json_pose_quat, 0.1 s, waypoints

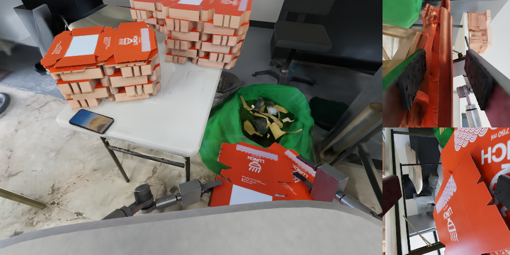R 388 -530 -175, 89 26 -37, -35 -11 -93, 93. L 363 -163 -224, 21 -98 0, 0 0 100, 39. Base. Head -6 50. Camera 60 -9 564, 63 -7 -77, -11 -99 0
{"right": {"position": [0.388, -0.530, -0.175], "rotation": [0.447, -0.664, 0.493, -0.339], "gripper": 0.093}, "left": {"position": [0.363, -0.163, -0.224], "rotation": [0.703, 0.704, 0.073, 0.073], "gripper": 0.039}, "base": [0.000, 0.000, 0.000], "head": [-0.104, 0.873]}

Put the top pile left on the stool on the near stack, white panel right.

{"right": {"position": [0.389, -0.528, -0.175], "gripper": 0.094}, "left": {"position": [0.363, -0.164, -0.223], "rotation": [0.701, 0.706, 0.075, 0.073], "gripper": 0.038}, "head": [-0.101, 0.872]}
